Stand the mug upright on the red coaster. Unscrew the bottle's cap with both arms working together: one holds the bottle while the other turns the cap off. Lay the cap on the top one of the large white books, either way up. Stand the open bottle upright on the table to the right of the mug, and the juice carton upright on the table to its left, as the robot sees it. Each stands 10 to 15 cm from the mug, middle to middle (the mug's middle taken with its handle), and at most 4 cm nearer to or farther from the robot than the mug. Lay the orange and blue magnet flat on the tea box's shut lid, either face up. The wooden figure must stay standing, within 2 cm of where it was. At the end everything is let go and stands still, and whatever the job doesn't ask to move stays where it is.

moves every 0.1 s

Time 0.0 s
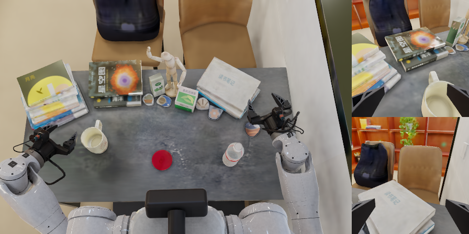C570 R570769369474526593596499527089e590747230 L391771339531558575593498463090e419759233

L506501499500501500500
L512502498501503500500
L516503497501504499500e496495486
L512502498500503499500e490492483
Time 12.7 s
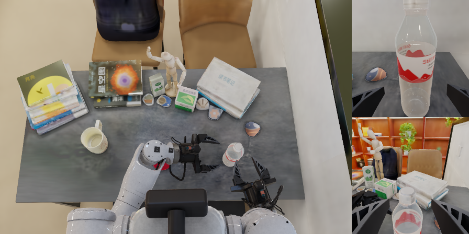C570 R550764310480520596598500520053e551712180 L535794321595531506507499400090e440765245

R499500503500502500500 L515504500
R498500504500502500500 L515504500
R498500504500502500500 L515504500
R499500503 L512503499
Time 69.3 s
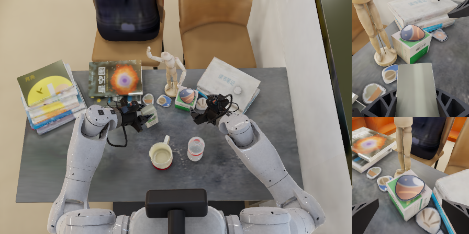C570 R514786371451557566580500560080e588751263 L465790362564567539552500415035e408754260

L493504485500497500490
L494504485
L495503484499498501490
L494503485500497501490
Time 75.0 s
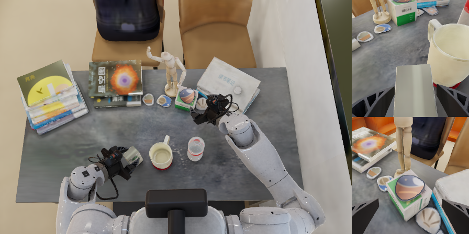C570 R514786371451557566580500560080e588751263 L450797322553567552570500429064e414745208

hold
hold
L495491496
L491482492
L485471486
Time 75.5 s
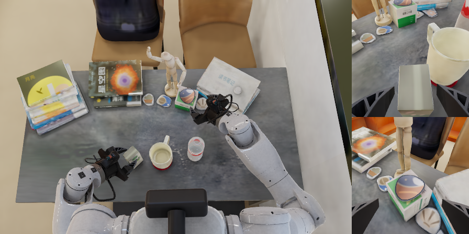C570 R514786371451557566580500560080e588751263 L448792319553566552570499429064e413743205

L481464482
L484470485
L488479489
L494490495
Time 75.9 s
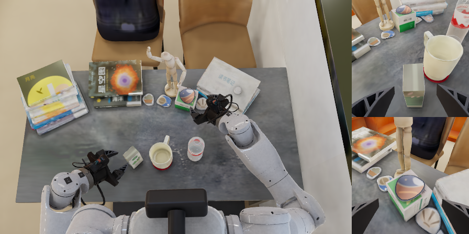C570 R514786371451557566580500560080e588751263 L442781314553567552570500429064e413738200

L498498499
hold
hold
hold
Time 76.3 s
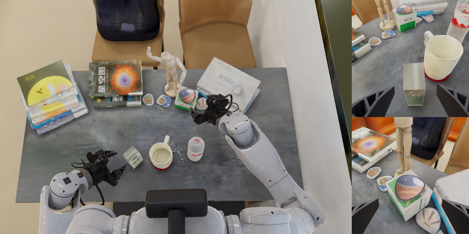C570 R514786371451557566580500560080e588751263 L442781314553567552570500429064e413737200

hold
hold
hold
hold
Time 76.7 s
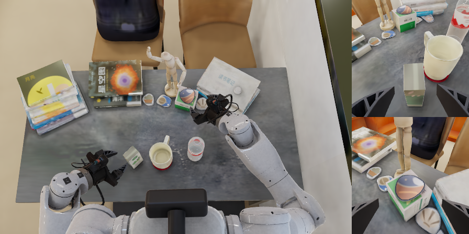C570 R514786371451557566580500560080e588751263 L442780314553567552570500429064e413737200

hold
hold
hold
hold
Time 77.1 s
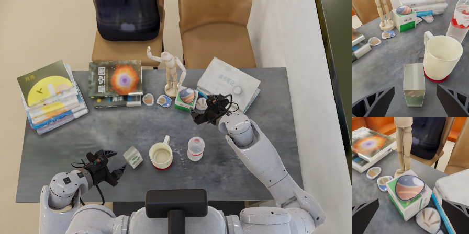C570 R514786371451557566580500560080e588751263 L442780314553567552570500429064e413737200

done
